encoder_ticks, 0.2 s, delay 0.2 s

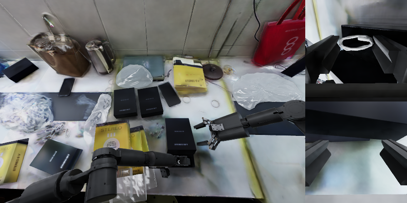R joints -53 47 52 -65 93 84 -87, 430 -296 46, -7 64 -77, 100 2 -7, 69. L joints -106 -114 158 -75 -21 59 111, 313 -207 64, 1 -72 -70, -1 70 -72, 48. Camera 288 -99 635, 49 4 -87, 4 -100 -3
1443,2586,2643,1306,3111,3001,1060,69,848,754,3841,1196,1804,2719,3316,48

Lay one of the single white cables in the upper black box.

1443,2586,2643,1306,3111,3001,1060,70,852,744,3839,1233,1804,2691,3329,60
